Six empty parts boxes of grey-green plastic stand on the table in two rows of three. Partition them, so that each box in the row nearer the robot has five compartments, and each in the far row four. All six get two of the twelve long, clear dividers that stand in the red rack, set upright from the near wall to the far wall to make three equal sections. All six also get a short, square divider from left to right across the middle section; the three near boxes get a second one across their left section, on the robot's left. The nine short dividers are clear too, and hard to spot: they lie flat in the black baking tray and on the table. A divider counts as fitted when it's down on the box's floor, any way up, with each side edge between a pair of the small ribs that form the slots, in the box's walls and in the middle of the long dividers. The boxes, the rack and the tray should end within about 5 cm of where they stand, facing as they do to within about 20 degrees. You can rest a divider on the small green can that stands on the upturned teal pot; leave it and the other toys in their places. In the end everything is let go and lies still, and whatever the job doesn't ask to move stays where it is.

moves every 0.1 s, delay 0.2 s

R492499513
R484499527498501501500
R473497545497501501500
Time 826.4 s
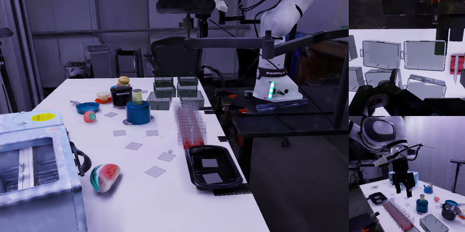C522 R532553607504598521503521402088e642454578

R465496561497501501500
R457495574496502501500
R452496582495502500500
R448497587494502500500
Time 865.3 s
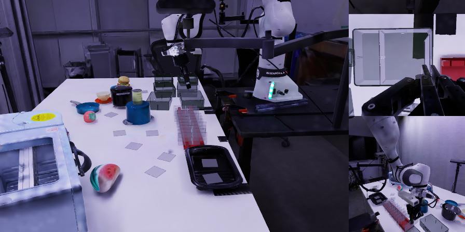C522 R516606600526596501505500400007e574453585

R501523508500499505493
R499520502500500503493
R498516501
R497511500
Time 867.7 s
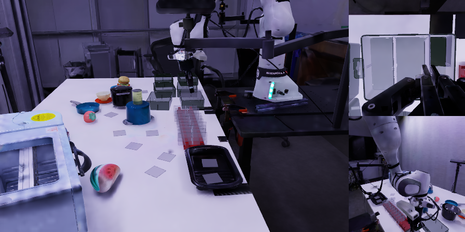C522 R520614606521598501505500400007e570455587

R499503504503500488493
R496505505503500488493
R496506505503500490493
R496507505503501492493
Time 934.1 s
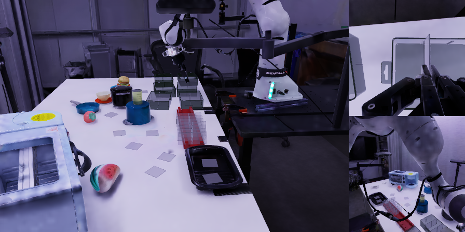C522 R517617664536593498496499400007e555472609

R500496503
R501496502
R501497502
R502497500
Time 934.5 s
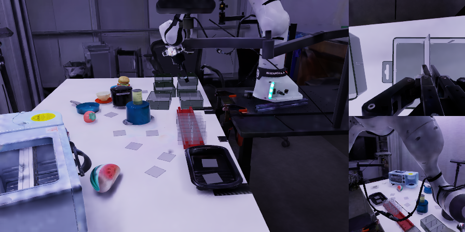C522 R517617665536593498495500400007e555472609

R502498500
R502498499
R502498499
R502498499
R502498499
R501498499
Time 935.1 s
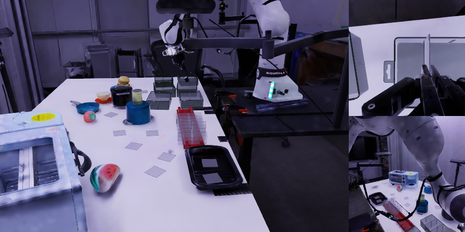C522 R517616665536593498495500400007e555472609

hold
hold
hold
R500502500
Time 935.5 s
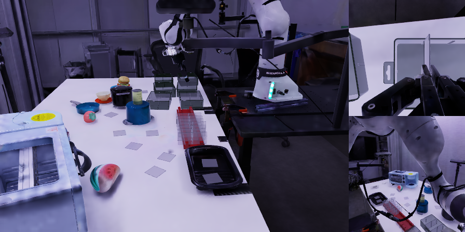C522 R517616665537593498494500400007e555472609

R499505500
R499505500
R499505499
R499505499
R499505499
R499505499
R499505499
R499505499
R499505499
R499504500
R498503501
R497501501
R497501501
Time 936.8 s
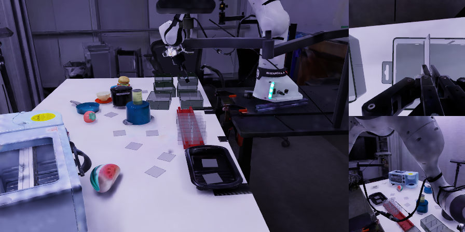C522 R518617665537593498495500400007e554472609

R497500501
R498500501
hold
hold
hold
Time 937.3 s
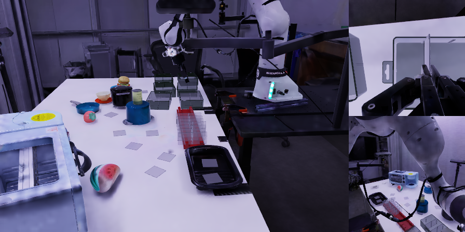C522 R517617665537593498495500400007e554472609

hold
R499503500
R498506501500500501493
R497509502
R498508501
R498509501
R498509500
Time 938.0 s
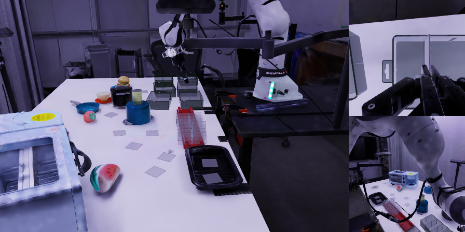C522 R517619665536593499495500400007e553473609

R498510500
R498508500
R499508499
R499509499
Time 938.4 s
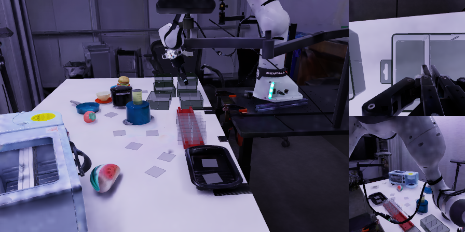C522 R516621665536593499496501400007e552475610

R500509499
R500508499
R500506499
R499503499
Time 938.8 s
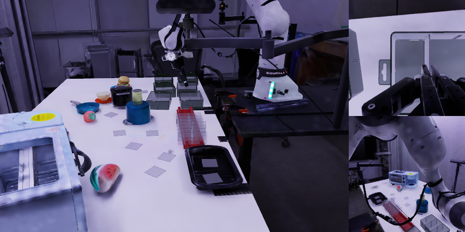C522 R516623665537593500497501400007e551476610

R499503499
R499503499
R499503499
R500503499
R500503499
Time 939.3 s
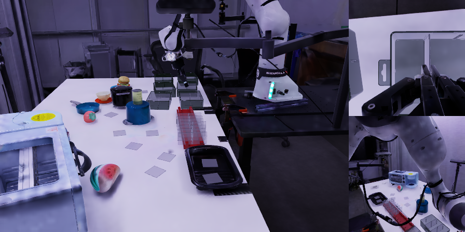C522 R516624666536593499496501400007e551476610

R500503498
R500503498499501500515
R500503498499501500515
R500503498499501500515
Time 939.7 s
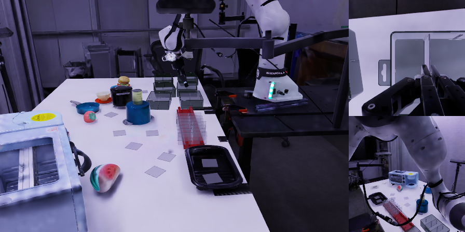C522 R516624666536593499496501400007e551476611

R500501500500500500506
hold
R499497501
R500497500
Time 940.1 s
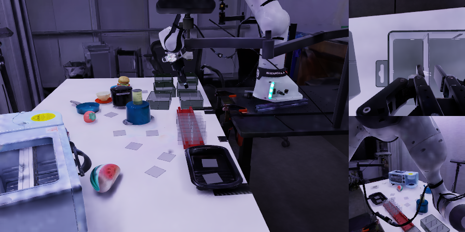C522 R516625665536593498495500400022e551477611

R501497500
R501498500
R501498500
R501498500
R501491500
R501484500
R501474499
R503465499
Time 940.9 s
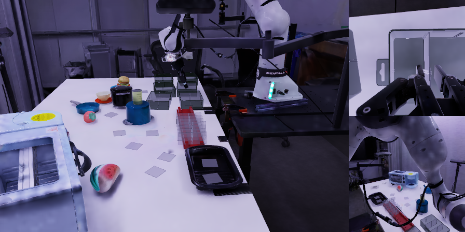C522 R516625665536593499495500400022e551477611

R505462484
R508461470
R509471448
R510481430500498497500
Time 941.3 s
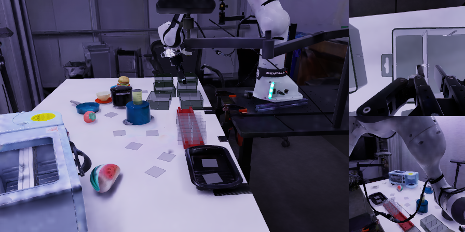C522 R514618665534594498495500400022e553473609

R510488414500497497500
R511492407500496497500
R510493404501496498500
R510493405502496500500
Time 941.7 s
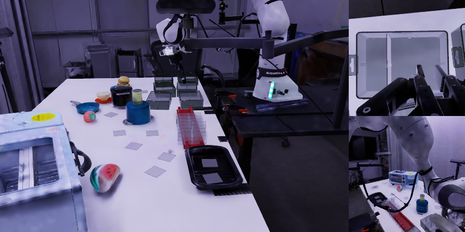C522 R513614646535593497495499400022e557467602

R509493407502497500500
R510493408502497501500
R509493408501497501500
R508494408
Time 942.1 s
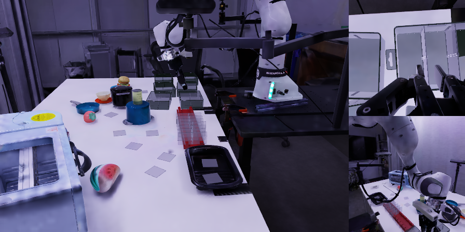C522 R512614617537593499499499400022e560462592

R507494407500498501500
R506495408
R506495412500498500500
R506496415
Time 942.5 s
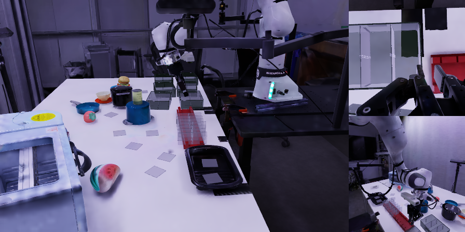C522 R512613588537593501502500400022e562460584

R505497424501499500500
R503497430
R501498439500499500500
R501500446
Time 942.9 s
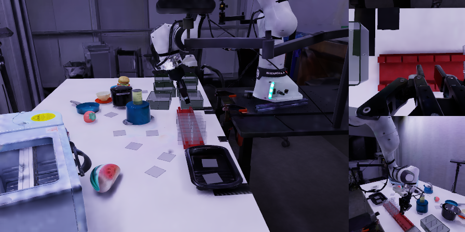C522 R513612562536593502504500400022e563460576

R501506457
R501511466
R501512479
R501510488
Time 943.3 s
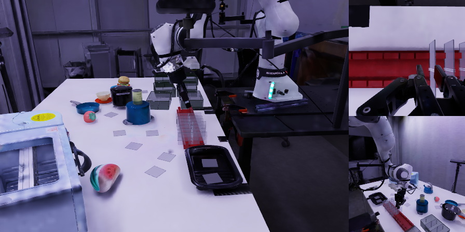C522 R513611546534594502505500400022e563460572

R501508494
R501505496
R501504496
R501503496
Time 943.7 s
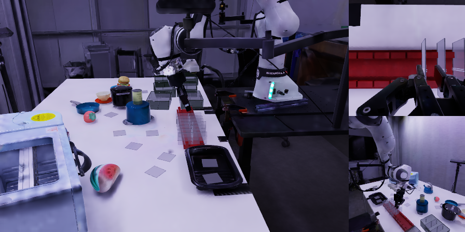C522 R512613542535594502505500400022e561462570

R502503497
R502502498
R501501500
R500500501
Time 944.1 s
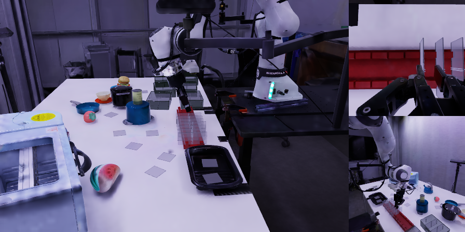C522 R512614541536593501505500400022e560462570

R500499502
R500499502
R501499502
hold
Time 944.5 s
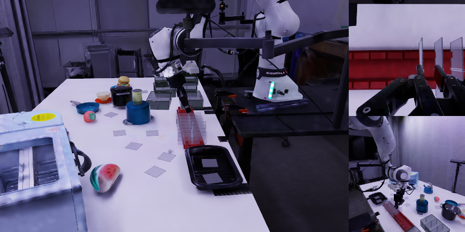C522 R512614541536593501505500400022e560462570

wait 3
R498500501
R496500503500499501500
R497500503
R499500502
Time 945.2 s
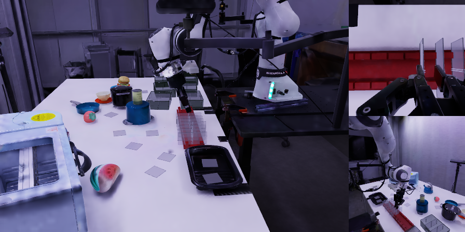C522 R512614542536593502505500400022e560462570

R500504502
R500507502
R501509502
R500512502
R499512502
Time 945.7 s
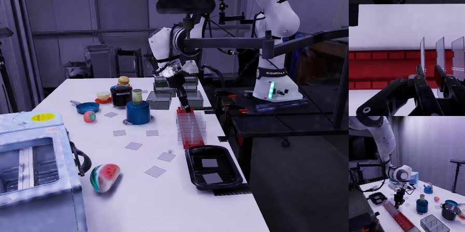C522 R512614542536593502504500400022e560463570

R498513501500499501500
R497514501
R497514501
R497515501
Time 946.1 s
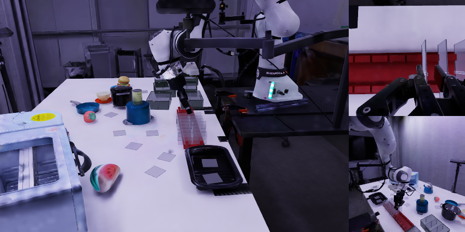C522 R514616542538592502504500400022e558464569

R497515501
R497514501
R496511501
R496508501
